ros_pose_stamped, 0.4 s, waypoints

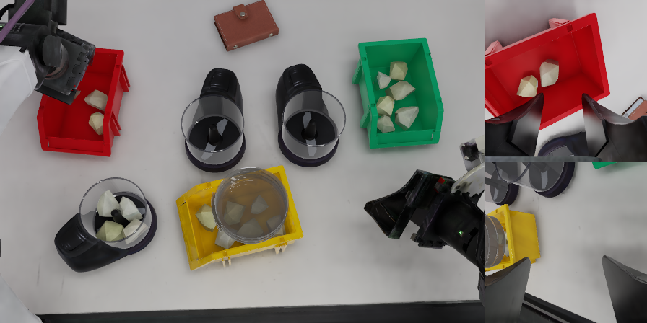R 218 -212 105, 70 44 -56, 6 -82 -56, 85. L 445 281 112, 44 24 -87, 86 -40 32, 45. Camera -1 13 868, 36 0 -93, -1 -100 0
right_pose: {position: {x: 0.2177, y: -0.2122, z: 0.1051}, orientation: {x: -0.880, y: 0.086, z: -0.370, w: 0.284}}
right_gripper: {position: 0.0850}
left_pose: {position: {x: 0.4447, y: 0.2814, z: 0.1118}, orientation: {x: 0.796, y: 0.546, z: 0.258, w: 0.026}}
left_gripper: {position: 0.0455}

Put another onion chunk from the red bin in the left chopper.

right_pose: {position: {x: 0.2178, y: -0.2122, z: 0.1053}, orientation: {x: -0.880, y: 0.086, z: -0.371, w: 0.285}}
left_pose: {position: {x: 0.4437, y: 0.2797, z: 0.1023}, orientation: {x: 0.801, y: 0.544, z: 0.249, w: 0.021}}
left_gripper: {position: 0.0404}
